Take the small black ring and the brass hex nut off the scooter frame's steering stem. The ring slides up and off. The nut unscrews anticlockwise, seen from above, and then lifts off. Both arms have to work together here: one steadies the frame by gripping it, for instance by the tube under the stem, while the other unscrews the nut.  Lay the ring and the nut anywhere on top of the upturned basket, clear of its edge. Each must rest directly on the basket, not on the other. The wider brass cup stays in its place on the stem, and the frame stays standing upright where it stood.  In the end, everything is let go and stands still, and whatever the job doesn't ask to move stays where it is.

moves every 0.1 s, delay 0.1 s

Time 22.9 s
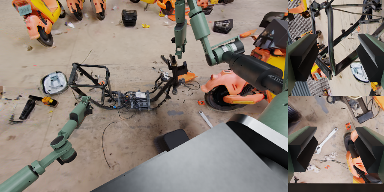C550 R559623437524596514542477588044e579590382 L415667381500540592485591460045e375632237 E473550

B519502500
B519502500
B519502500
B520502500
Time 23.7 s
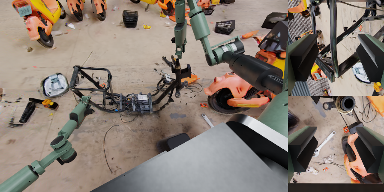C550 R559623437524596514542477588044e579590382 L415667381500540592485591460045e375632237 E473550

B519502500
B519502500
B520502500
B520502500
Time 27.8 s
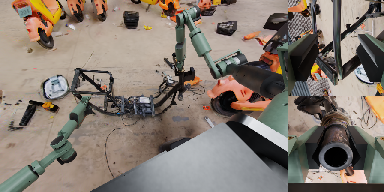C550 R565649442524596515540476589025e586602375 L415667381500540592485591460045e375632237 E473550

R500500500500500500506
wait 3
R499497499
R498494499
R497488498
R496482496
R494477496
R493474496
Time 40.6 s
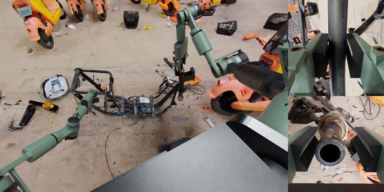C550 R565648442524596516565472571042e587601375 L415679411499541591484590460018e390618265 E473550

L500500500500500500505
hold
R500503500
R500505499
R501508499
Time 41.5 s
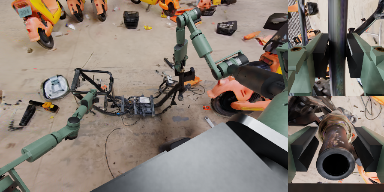C550 R565652442524596516565472571042e588603374 L415679411499540591484590460018e390618265 E473550

hold
R500500500500501500481
R500500500500501500481
R500500500500500500488
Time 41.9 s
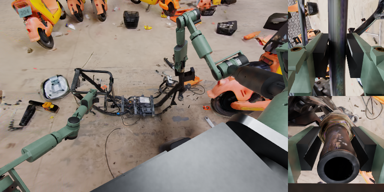C550 R565652442524596515565472570031e588604374 L415679411499540591484590460018e390618265 E473550

R500500500500500500492
R500500500500500500492
R500500500500500500492
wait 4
R500500500499498500490
R500500500499496499490
R500499500498490498490
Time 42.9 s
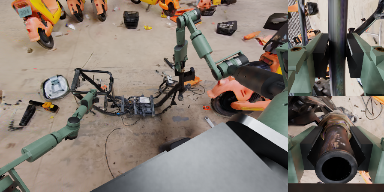C550 R565652442524596515564473572031e589603374 L415679411499540591484590460018e390618265 E473550

R500499499496485498490
R499499499495480497490
R500499500494475496490
R500499500493472496490
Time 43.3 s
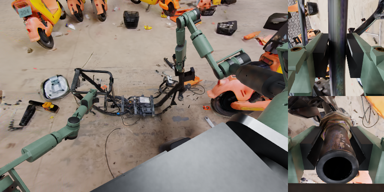C550 R565652442524596516537476590031e591602375 L415679411499540591484590460018e390618265 E473550

R500500499492469495490
R500500499492469495490
R500499500492470495490
R500499500492469495490
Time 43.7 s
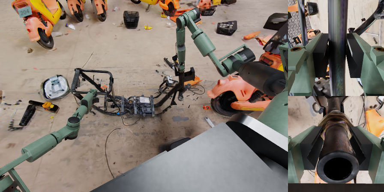C550 R565652442524596516489487598031e595599376 L415679411499540591484590460018e389618265 E473550

R500500499492469495490
R500500499492471495490
R500499499492471495490
R500499500494475497490
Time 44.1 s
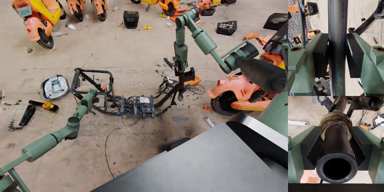C550 R565652441524596516444501583031e597597378 L415679411498540591484590460018e389618265 E473550

R500499500495480497490
R500499499496487498490
R500499499498493499490
R500500500499497500490
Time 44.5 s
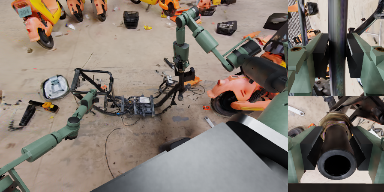C550 R565651441524596516428506569031e599595379 L415679411498540591484590460018e389618265 E473550

hold
hold
hold
R499497499
R499494498
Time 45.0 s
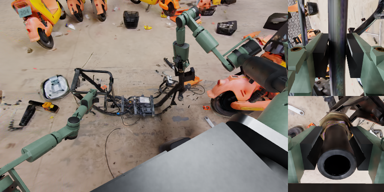C550 R565651441523596515427507568031e599594379 L415679411498540591484590460018e389618265 E473550

R497487497
R495481497
R493476497
R493473496
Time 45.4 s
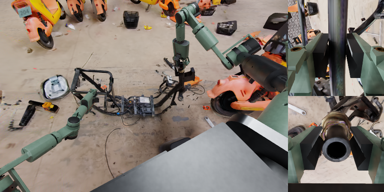C550 R563644440524596515427507568031e597592381 L415679411498540591484590460018e389618265 E473550

R493471496
R492471496e486492505
R494475490e488497502 L500500500500500500524e496496504
R496479485 L501500500500500500524e496495504
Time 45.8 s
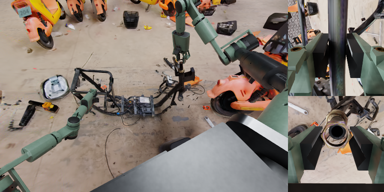C550 R560632437523596515427507568031e594589383 L415679411498541591485590460023e389617266 E473550

R500486476 L499500500500500500518
R502492467
R505505458 L500500497
R508515452499500501490 L501498494
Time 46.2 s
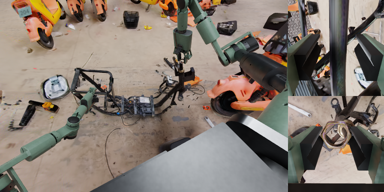C550 R560628423523596516427506568031e596593380 L415678411498540592485590460041e387617265 E473550

R509525451498500502490 L500496487
R508532450498500502490 L500494482
R508536448497499503490 L499493477
R508538449497499503490e529528469 L500492473
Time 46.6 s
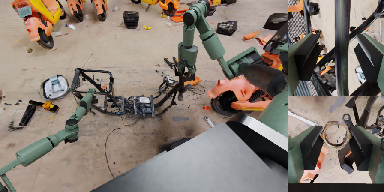C550 R563640401519597513427505568031e604605370 L415674404499540592484591461041e381620260 E473550

R509539449498500503490e531525467 L500492471
R509539449498499503490 L501493470
R509539448497500503490 L501495474
R509538448497500503490 L501497478e485501490
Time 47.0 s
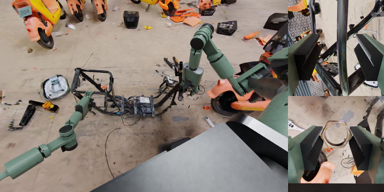C550 R567657379514598510427504568031e616616354 L415669393498539592484591461041e373623253 E473550

R509538448497500503490e533515457 L501499484
R508539448497500503490e535511456 L501501489
R509538448498499503490 L502503493
R509538448498500503490 L503505496
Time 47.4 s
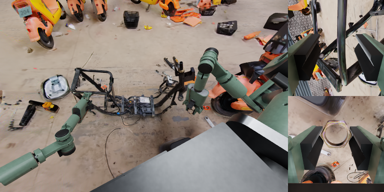C550 R570673358509599507427502568031e629622335 L415668389498539592485591461041e370623250 E473550

R509538447497500503490 L502505497
R509538448497500503490 L502504498
R510538448497500503490 L503504498
R510537448498500503490 L503504497
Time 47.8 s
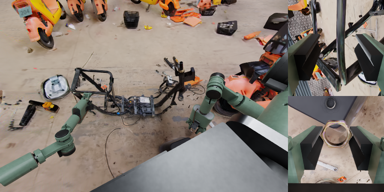C550 R573689336504600503427500568031e641623314 L415668389498540592485591461041e370623250 E473550

R508533454498501503490 L501503498
R507528461498501503490
R506520472
R504513482
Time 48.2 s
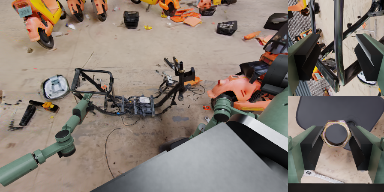C550 R576701318500600501427500569031e650619298 L415669388498540592485590460041e369623250 E473550

R501506492
R500501498
hold
hold
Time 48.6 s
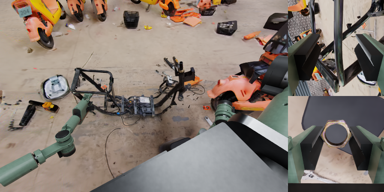C550 R576703317500600501427499569031e651618295 L415669388498540592485590460041e369623250 E473550

R500508501
R500516501
R500530500
R500542500
R500543500
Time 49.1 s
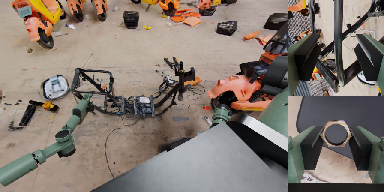C550 R576715317500600501428499569031e649620293 L415669388498540592485590460041e369623250 E473550

R500542501
R500534501
R499526500
R499518500
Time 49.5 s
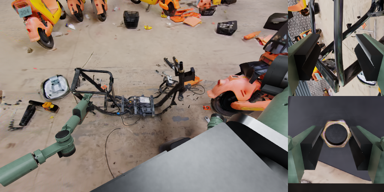C550 R577730317500600501428500569031e647622291 L415669388498540592485590460041e369623250 E473550

R500512500
R500508501
R500504501
R500502500
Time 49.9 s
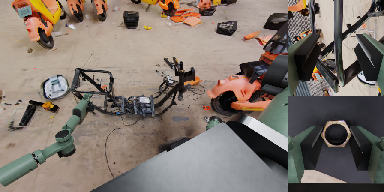C550 R577734317500600501428500569031e645623291 L415669388498540592485590460041e369623250 E473550

hold
hold
hold
R500500501499499500514
R500500500499500500513
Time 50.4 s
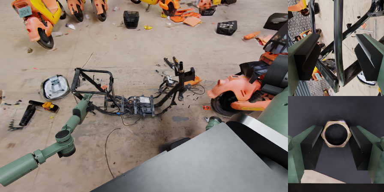C550 R576734317500600500427500569032e645623291 L415669388498540592485590460041e369623250 E473550

R499500500500500500510
hold
hold
hold
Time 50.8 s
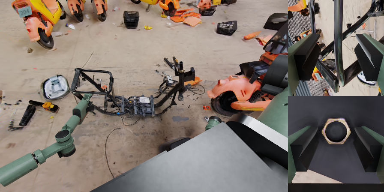C550 R576734317500600500427500569042e645623292 L415669388498540592485590460041e369623250 E473550

hold
R500496500
R500492500
R500484501
R500477502
R499469504
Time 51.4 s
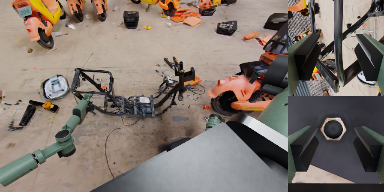C550 R575727318500600500427499568042e646622293 L415669388498540592485590460041e369623250 E473550

R498463506
R497461511
R496460514
R496466513
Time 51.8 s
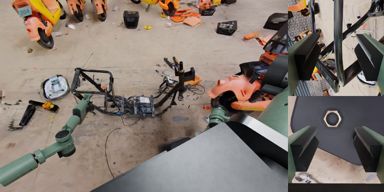C550 R575710321500600500427500568042e648620297 L415669388498540592485590460041e369623250 E473550

R496471512
R497479509
R498487506
R499495502
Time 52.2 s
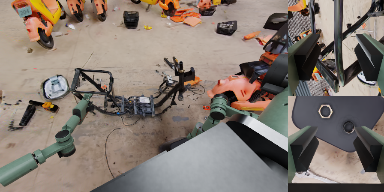C550 R574701325500600500427500568042e648621302 L415669388498540592485590460041e369623250 E473550

hold
hold
hold
hold
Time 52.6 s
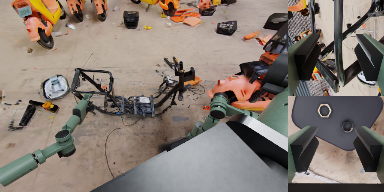C550 R574701325500600500427500568042e647621303 L415669388498540592485590460041e369623250 E473550

hold
hold
hold
hold
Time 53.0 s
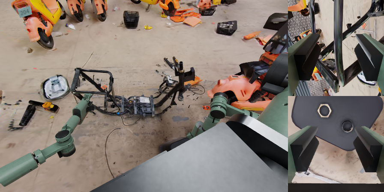C550 R574701325500600500427500568042e647621303 L415669388498540592485590460041e369623250 E473550

hold
hold
hold
hold
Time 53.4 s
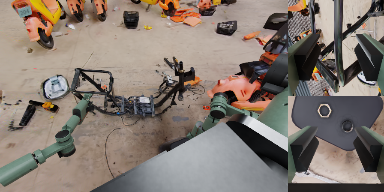C550 R574701325500600500427500568042e647621303 L415669388498540592485590460041e369623250 E473550

hold
hold
hold
hold
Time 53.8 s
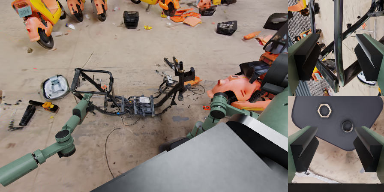C550 R574701325500600500427500568042e647621303 L415669388498540592485590460041e369623250 E473550

done
